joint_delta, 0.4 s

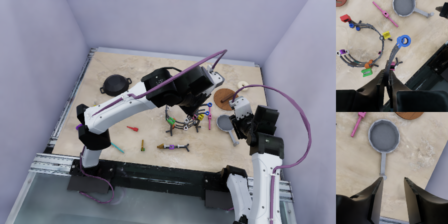R joints -8 42 46 -51 -9 -38, 213 -329 185, 68 4 -73, 41 -85 34, 33. L joints -68 116 137 -72 -12 -16, 212 -116 302, 43 -49 -76, -73 -68 3, 8. Camera -118 -37 864, 47 3 -88, 10 -99 2

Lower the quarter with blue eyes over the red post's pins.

R615464360761399202501 L644436521501683782492
